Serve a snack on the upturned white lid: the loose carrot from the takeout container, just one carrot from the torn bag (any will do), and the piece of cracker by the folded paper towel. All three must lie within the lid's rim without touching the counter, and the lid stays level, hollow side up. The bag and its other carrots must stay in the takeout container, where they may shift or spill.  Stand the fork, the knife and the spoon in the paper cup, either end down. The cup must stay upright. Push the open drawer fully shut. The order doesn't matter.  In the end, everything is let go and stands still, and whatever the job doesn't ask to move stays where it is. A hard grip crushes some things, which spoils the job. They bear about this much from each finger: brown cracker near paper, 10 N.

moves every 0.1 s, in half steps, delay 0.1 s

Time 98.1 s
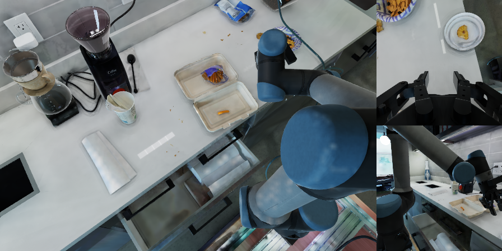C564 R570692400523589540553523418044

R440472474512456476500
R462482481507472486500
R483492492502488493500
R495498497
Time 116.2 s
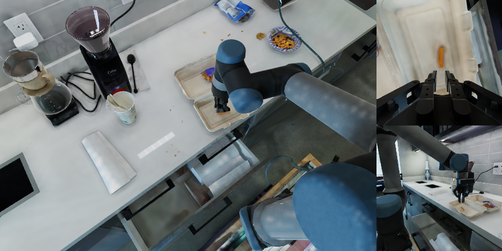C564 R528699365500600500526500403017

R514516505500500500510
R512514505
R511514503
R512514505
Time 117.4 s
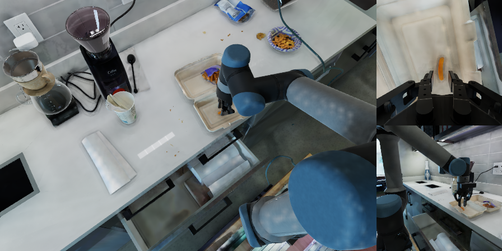C564 R533704366500600500526500403027

R505506503
R503506503
R502506501
R503506503
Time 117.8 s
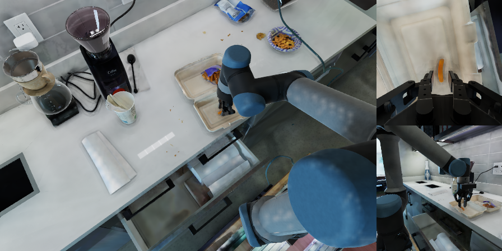C564 R533705366500600500526500403027

R505506503
R505506503
R505506503
R503506503
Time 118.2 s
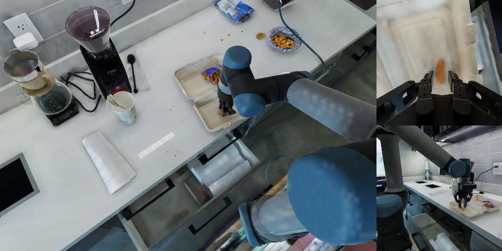C564 R534706366500600500526500403027

R503508503
R502508501
R504506501
R502504501500500500473
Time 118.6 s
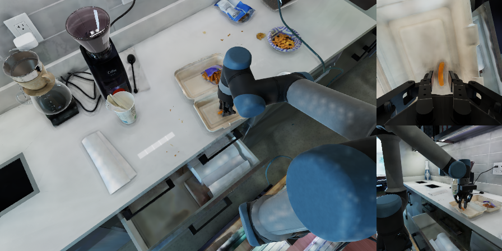C564 R534707366500600500526500403027

R503502503500500500473
R501502502500500500475
R501500502500500500490
R501500502500500500491
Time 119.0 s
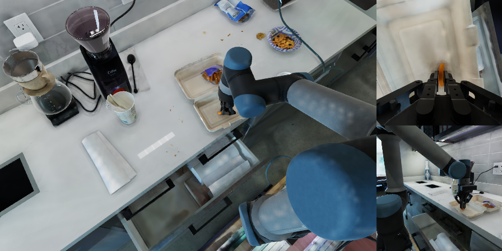C564 R534707367500600500526500403009

R501500502500500500491
R501500502500500500491
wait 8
R512496505500498500491
R539484517500492500491
R578470529502484499491
R604458535502478499491
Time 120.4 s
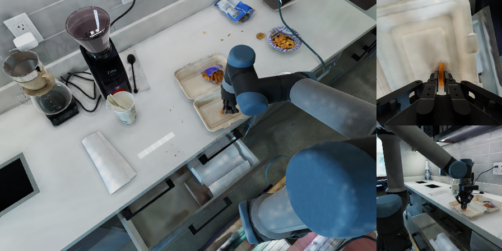C564 R541705369500600500530500405009

R614454532502478499491
R603460523500480500491
R571470512500486500491
R532484504500494500491
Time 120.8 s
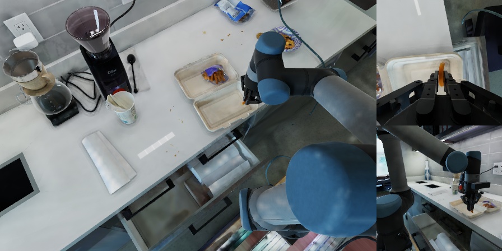C564 R559698374500600500542500409009

R506494500
hold
hold
hold
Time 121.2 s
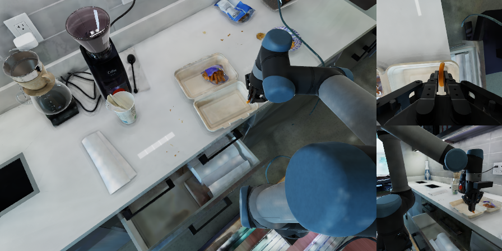C564 R560697374500600500542500409009

R516496514502498499491
R561496550500496500491
R622494594500492500491
R677498617498490501491
R703502612500490500491
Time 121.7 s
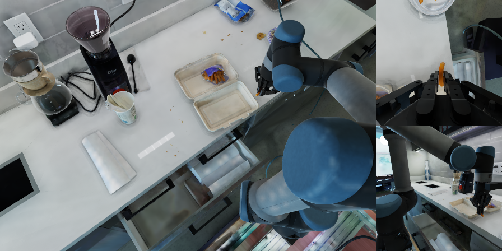C564 R579697388500600500546500411009

R694506586500490500491
R638506553500494500491
R566504522
R516502506
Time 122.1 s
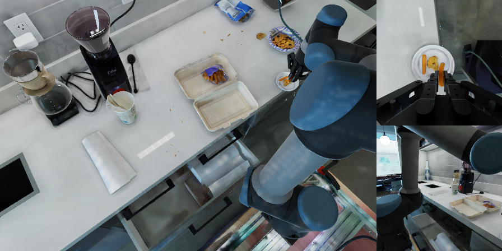C564 R606697400500600500550500413009

hold
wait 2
R498520501
R498556501
R498570501
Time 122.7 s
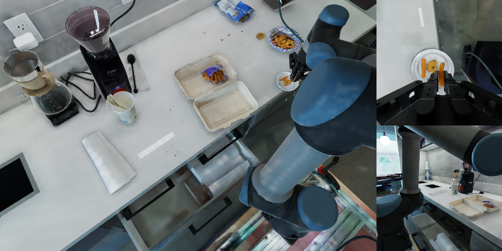C564 R606701400500600500550500413009

R498546499
R498516499
R497502497
R497502497
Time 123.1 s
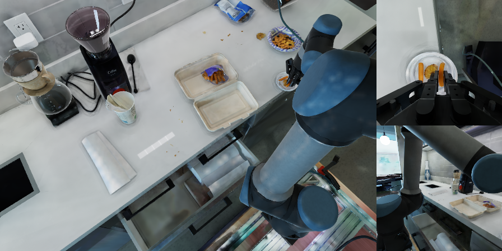C564 R606707400500600500550500413009

R497502497
hold
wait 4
R500498500500500500514
R500498500500500500509
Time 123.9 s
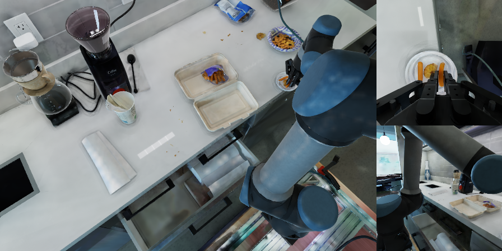C564 R606707400500600500550500413009

R497486497499490496509
R496476493500482494500
R496474491500480494500
R496474491500480494500
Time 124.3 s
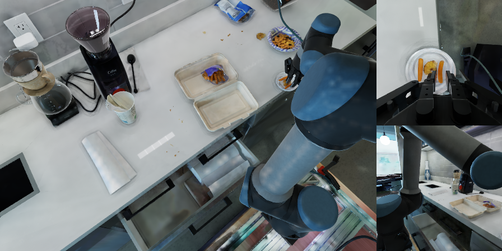C564 R605704399503600500557498418018

R493474489500480492500
R494474491500480492500
R496476491500480492500
R495474489500478492500
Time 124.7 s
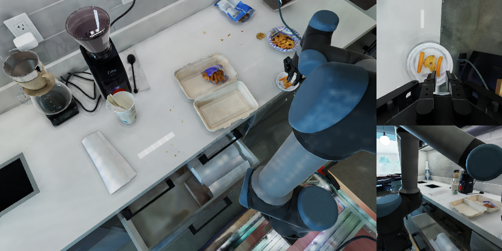C564 R604699397508600501566495425018

R495476489500480492500
R497486495499490496500
R499496498
hold
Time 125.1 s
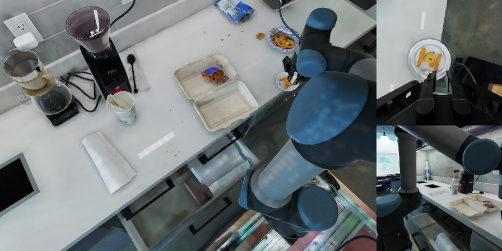C564 R603696396511599501572493431018

hold
hold
R483500467497482490500
R455500408494452469500
R447500384494440460500
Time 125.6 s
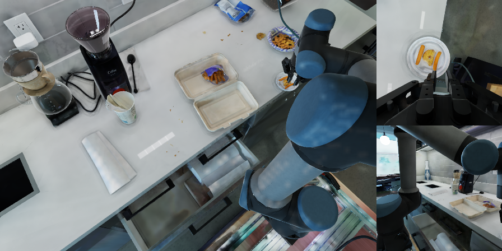C564 R600697390518598501578487439018

R468498426497462472500
R493498479500488492500
hold
hold
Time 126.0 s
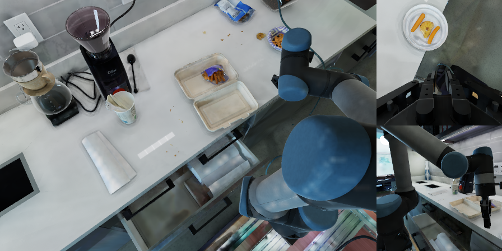C564 R596696380529596504585476454018

hold
R481504482499498498500
R433518435498490494500
R384538371499480490500
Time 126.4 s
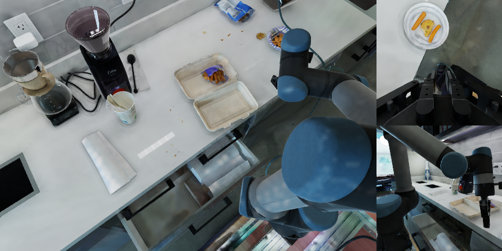C564 R592698376530595504586475455018

R364556318500472485500
R382564299502470485500
R419560316503474487500
R457542373504482491500
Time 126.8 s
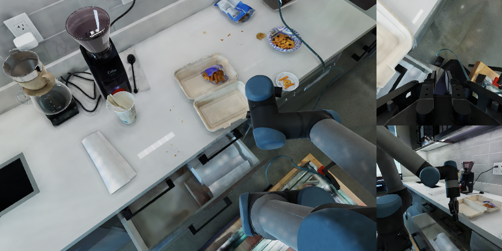C564 R571708342537592510590467471018

R485520442501492496500
R496504486
hold
hold
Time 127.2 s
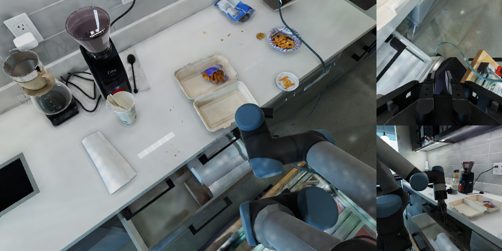C564 R569711335538592512590466474018

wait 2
R496504499500498500500
R480512495500494500500
R460522488498488499500
R440536476496482499500
R427546465495478497500
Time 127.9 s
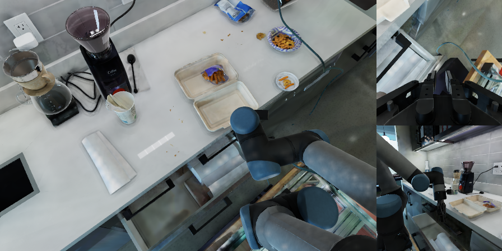C564 R563714333538592513591465480018

R415556452495474497500
R409564435495470495500
R408570418494466493500
R415576404496464493500
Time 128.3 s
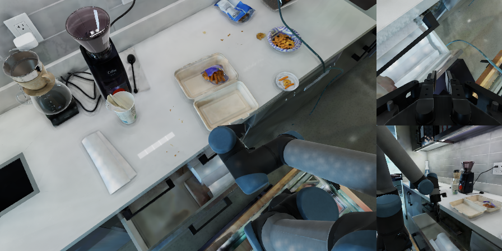C564 R546725322538591517593462498018

R427578393496464491500
R441576385497464490500
R457574383499466490500
R473570387502468491500
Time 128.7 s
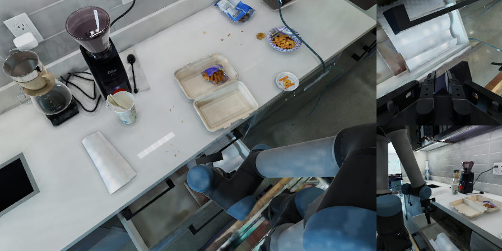C564 R534739302538589524588457520018

R489564395502470491500
R501554407502472491500
R509544423502476493500
R510534442501484496500
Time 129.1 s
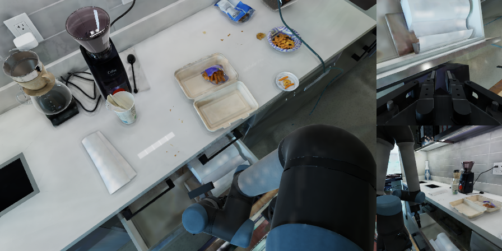C564 R533749285537587532581453535018

R507522465501490498500
R504510484
R503502497
hold
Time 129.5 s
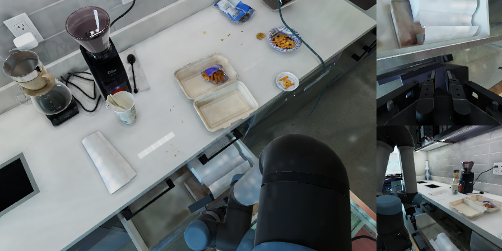C564 R534752280537586534579452538018

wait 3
R497514503
R488544511
R484572519
R489570520
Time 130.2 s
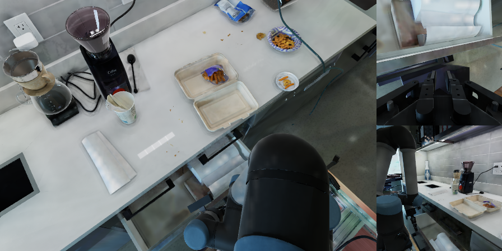C564 R532759282537586534579452538018

R497538511
R499512504
hold
hold
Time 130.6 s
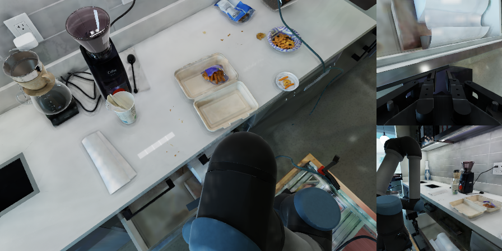C564 R532763283537586534579451538018

hold
R492500510503500503500
R485500521508498506500
R480502526508498506500
R478502528508496506500
R478502528508498506500
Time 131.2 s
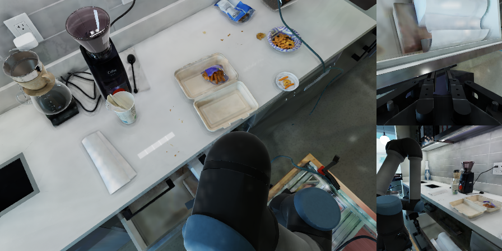C564 R529764287533586538580453537018

R478500528508498506500
R480502528508498506500
R478502528508498506500
R478502528508498506500
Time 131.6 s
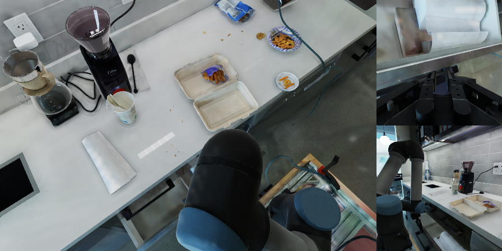C564 R526764292529585543581454536018

R478500528508498506500
R478502528508496508500
R478502528508496508500
R478502528508498506500
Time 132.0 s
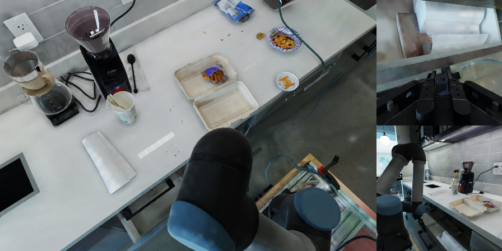C564 R522764297524584548583456535018

R478502528508498506500
R478502528508498506500
R478502528508498506500
R480500526506498507500
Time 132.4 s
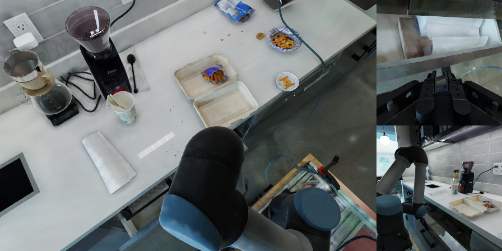C564 R518764301521583552584457534018

R481500523506498507500
R485502521505498505500
R486502518505498503500
R488502518505498503500
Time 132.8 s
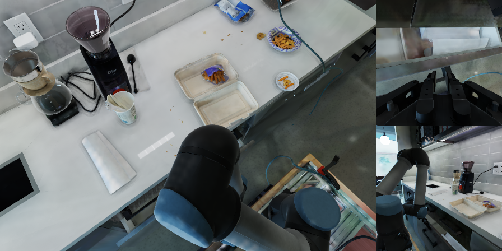C564 R516765305518582555585459534018

R489500515503500505500
R489502515503500505500
R489500513
R491502513504498501500
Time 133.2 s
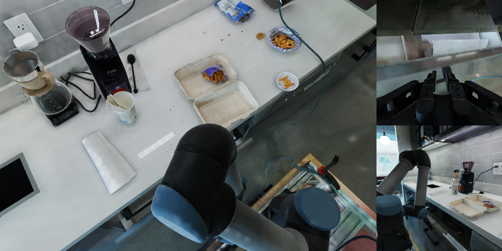C564 R514765308515581557585460534018

R492500510
R492500510503500503500
R492500508
R492500508503500503500
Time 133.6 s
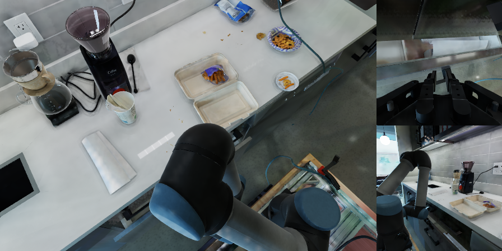C564 R513765309514580558586461533018

R494500508
R494500508
R493500506501498502500
R493502506
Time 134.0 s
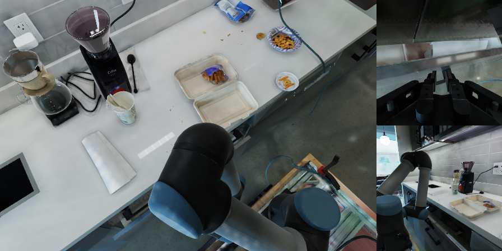C564 R512765310514580559586461533018

R495502505
R495502505502500501500
R495500505
R495500505
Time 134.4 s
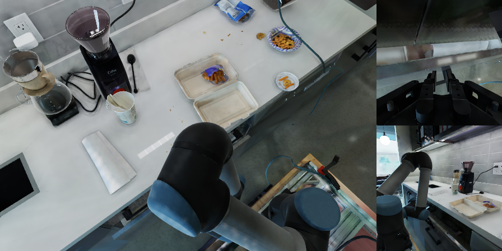C564 R511765311513579560586461533018

R495500505
R495500505501500502500
R495500505
R495500505503500503500
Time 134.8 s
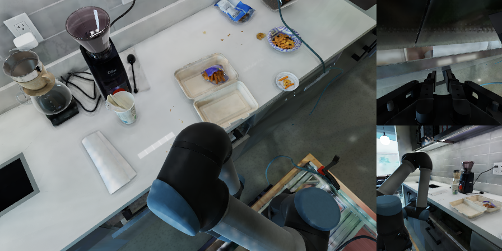C564 R511765312512579560586462533018

R495500503
R497500503
hold
hold
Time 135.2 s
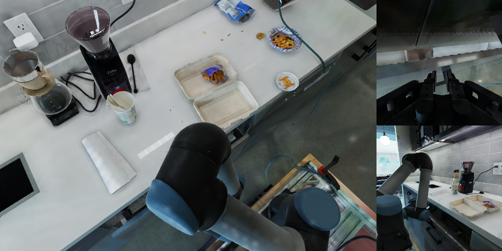C564 R510765312511579561586462533018

hold
R494502508501498502500
R489502513503498503500
R486502518505498505500
R488500516505498505500
R489500515
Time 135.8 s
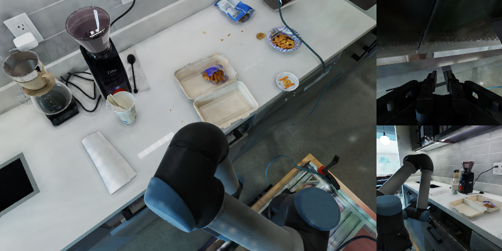C564 R508765315509577563587463533018

R491502515503500503500
R492502510
R494502510
R494500510502498501500
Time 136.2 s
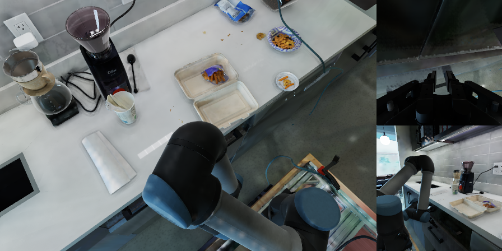C564 R507765317507577564587464533018

R492500510
R494500508
R494500508501500502500
R496500507
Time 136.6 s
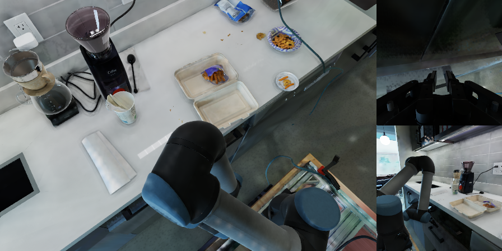C564 R506765318506576565587465533018

R496500507
R496502507502500501500
R496502507
R495502505
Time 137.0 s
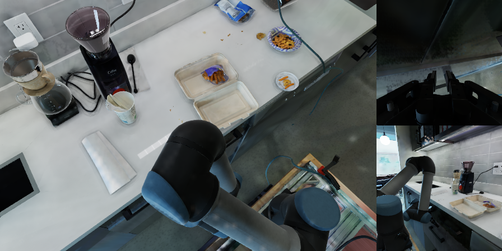C564 R505765320505575566588465533018

R497500505
R497500505501498502500
R497500505
R497500505
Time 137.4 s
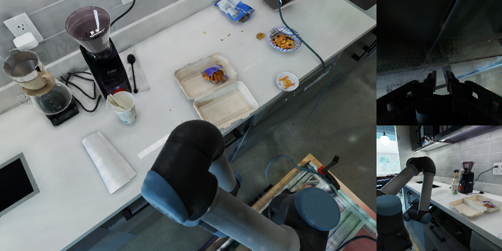C564 R504765320504575566588466533018

R497500505
R497500505502500501500
R495500505
R497500505
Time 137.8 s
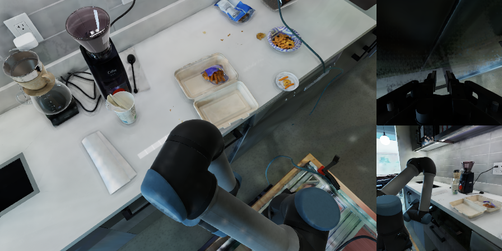C564 R504765321503574567588466533018

hold
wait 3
R504494493498500499500
R511490485497502497500
R515486479495502495500
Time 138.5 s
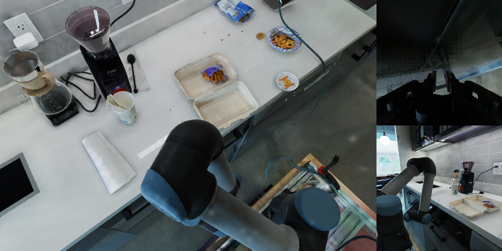C564 R504765320504575566588466533018

R514488482495502495500
R514486482495502495540
R515484479495502495540
R518480475494502493540
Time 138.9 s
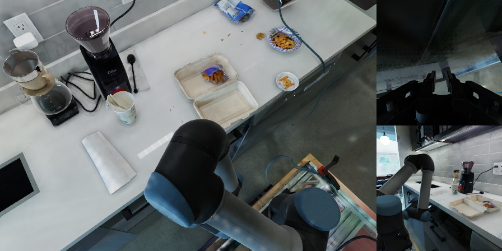C564 R507762317507577564587464533032

R518480475494502493540
R518480475494502493540
R518480475495502495531
R517482477495502495519
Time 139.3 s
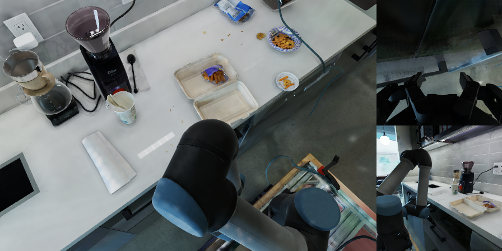C564 R510759313511578561586462533077

R511490485497500497508
R505496495
R503500497
R503500497
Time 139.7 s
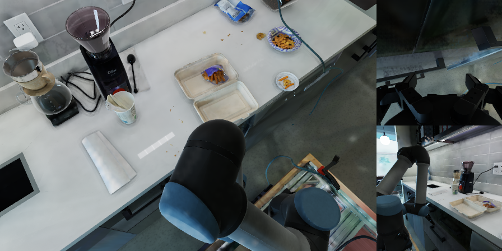C564 R511757312512579560586461533085

R503500497
R503500497
hold
hold
hold
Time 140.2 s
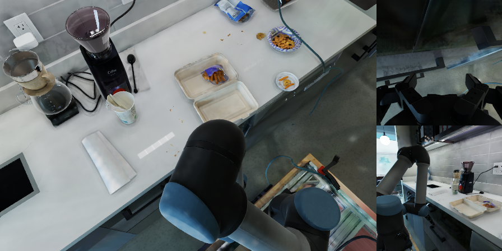C564 R511757311512579560586461533085

hold
hold
hold
hold
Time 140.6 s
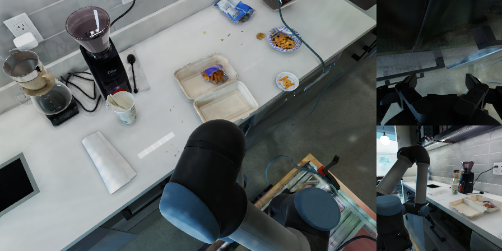C564 R511757311512579560586461533085

hold
hold
hold
hold
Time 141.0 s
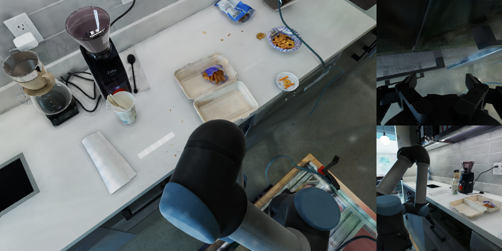C564 R511757311512579560586461533085

hold
hold
hold
hold
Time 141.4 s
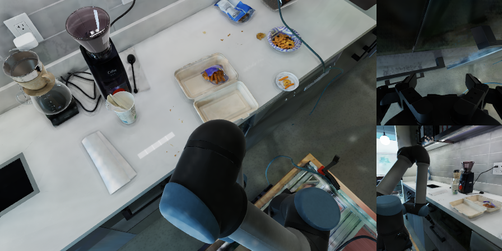C564 R511757311512579560586461533085

done
